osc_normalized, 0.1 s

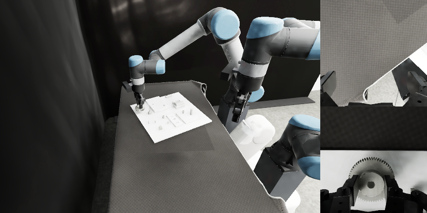R 663 -221 65, 0 0 -100, 31 -95 0, 31. L 325 253 311, 0 0 -100, -66 -75 0, 85. Camera 672 709 696, -12 -81 -57, -99 15 -1

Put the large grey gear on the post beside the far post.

[-0.002, 0.000, 0.002, 0.000, 0.000, 0.000, 1.00, 0.000, 0.000, 0.000, 0.000, 0.000, 0.000, -1.00]
